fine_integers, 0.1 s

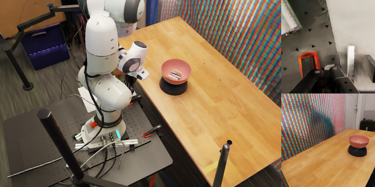R 153 190 -5, -28 -4 -96, 16 98 -9, 35. Camera -118 -618 1079, 25 56 -79, 91 -41 0
15259,18998,-468,-2547,-28454,1015,3513

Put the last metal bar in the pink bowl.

15332,18964,-661,-2644,-28543,915,21
